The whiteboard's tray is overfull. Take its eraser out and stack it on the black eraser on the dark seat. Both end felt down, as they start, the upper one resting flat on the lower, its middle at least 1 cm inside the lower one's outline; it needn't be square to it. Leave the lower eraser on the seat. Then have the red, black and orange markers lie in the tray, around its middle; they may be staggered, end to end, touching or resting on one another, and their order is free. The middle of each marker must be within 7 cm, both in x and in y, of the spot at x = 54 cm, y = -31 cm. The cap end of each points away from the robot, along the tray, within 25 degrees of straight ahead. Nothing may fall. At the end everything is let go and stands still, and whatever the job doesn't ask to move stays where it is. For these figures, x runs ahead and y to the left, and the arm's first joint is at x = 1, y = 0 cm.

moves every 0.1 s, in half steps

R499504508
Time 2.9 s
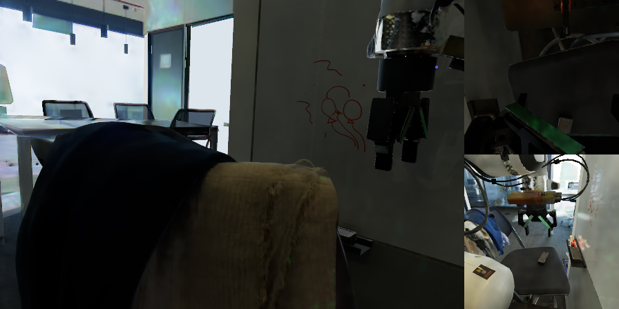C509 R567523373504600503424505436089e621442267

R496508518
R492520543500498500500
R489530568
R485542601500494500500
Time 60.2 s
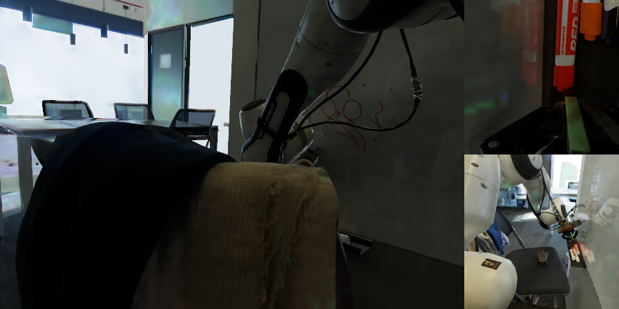C509 R542579471531589533441545433000e555460354

R507500502506500498500
R505500504
hold
R498498504
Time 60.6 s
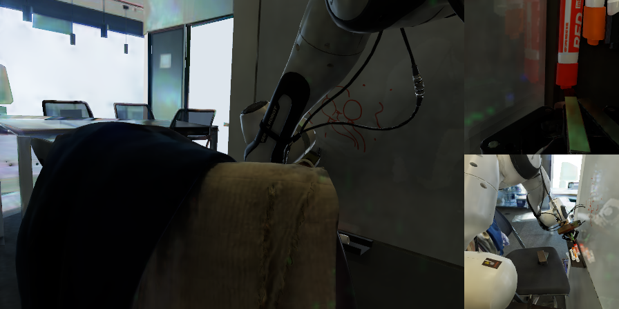C509 R544579471532588534441547434000e554460354

R497498502
R496498501
R496498501
hold
hold
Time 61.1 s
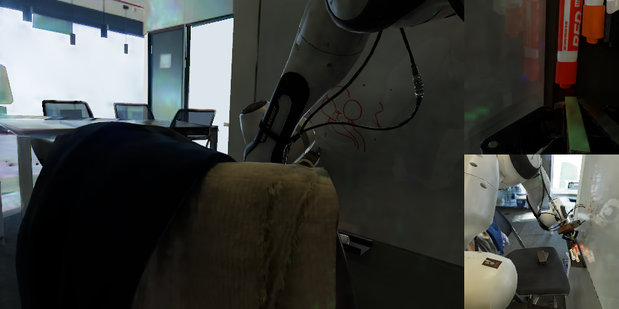C509 R543579471532588535441547434000e554460353

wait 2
R495482494
R494468485
R488444471498502501500
R486426455495502504500
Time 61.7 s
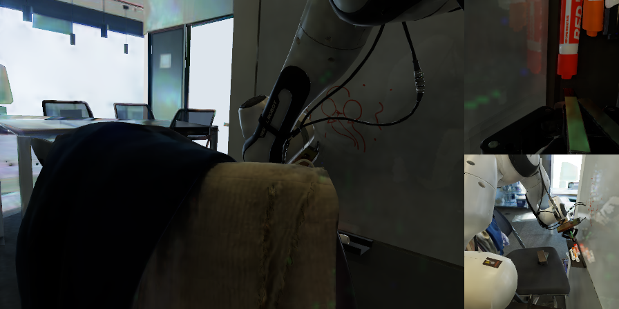C509 R541575471531588536441547435000e555457352

R498418434488502507540
R509414418483502510540
R523414403476500515540
R526416391472500519540
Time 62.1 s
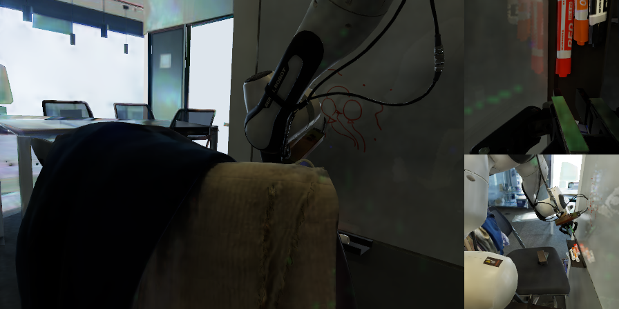C509 R542562464527591532438542434026e561448345

R523422388470498520540
R521426392473496520540
R512448416476496518540
R506468438481496514540
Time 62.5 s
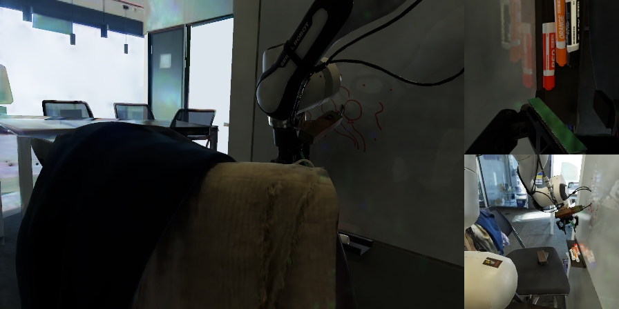C509 R545551452520595523434531431062e571440336

R500488460484496509531
R498502474488496507522
R496506481490496503512
R496506485491496502500
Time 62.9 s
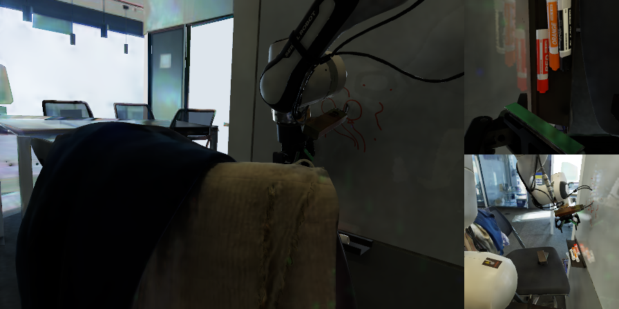C509 R546550450518596521434527430089e573438335

R495504486491498502500
R496504488492498503500
R498502491494498502500
hold
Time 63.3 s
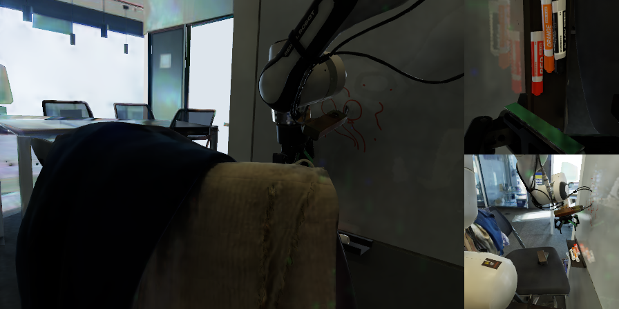C509 R545551448517597519435525429089e573438335

hold
R498496501
R497496502
R498498504
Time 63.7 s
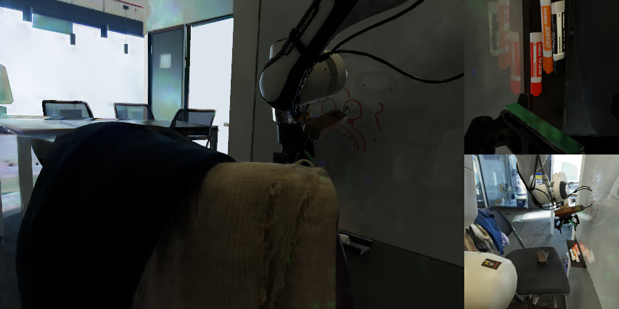C509 R545550448516597518435524428089e574438335

hold
hold
hold
hold
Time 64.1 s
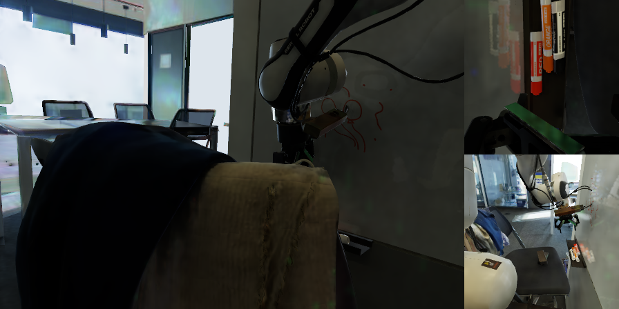C509 R545550448516597518435524428089e573438335

hold
hold
hold
hold
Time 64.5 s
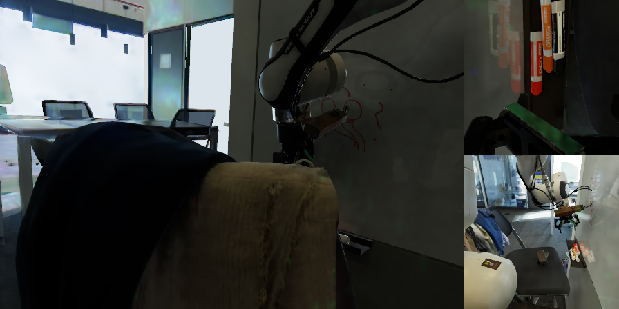C509 R545550448516597518435524428089e573438335

hold
hold
hold
hold
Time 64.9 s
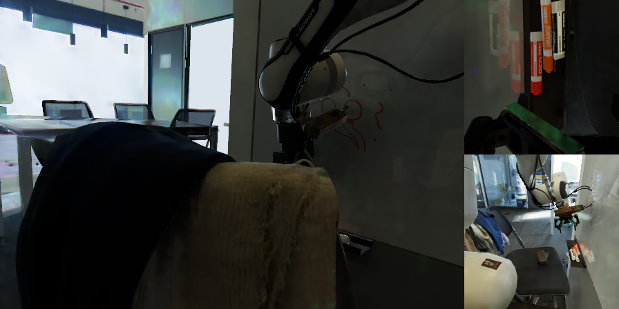C509 R545550448516597518435524428089e573438335

done
